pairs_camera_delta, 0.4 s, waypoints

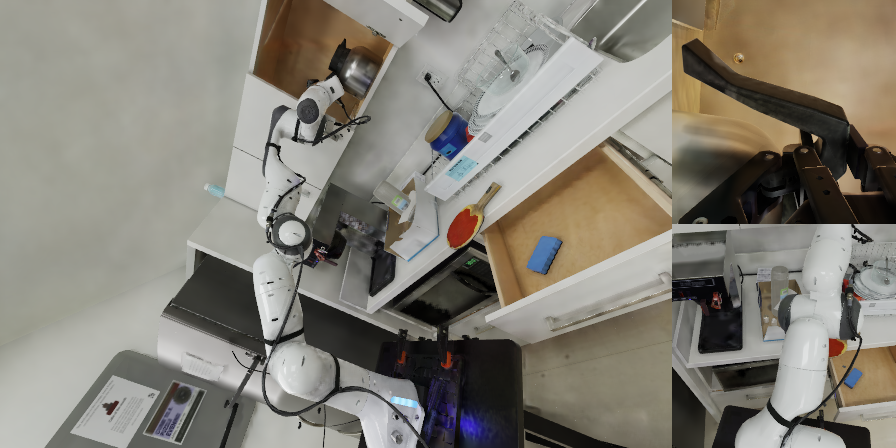R -31 -550 1063, 16 -63 76, -95 -31 -6, 27. Camera 544, -89 -43 -15

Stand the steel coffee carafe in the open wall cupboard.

position x=+2 y=+1 z=+0 rotation rx=-0.1 ry=+0.4 rz=+0.3 grip=+25
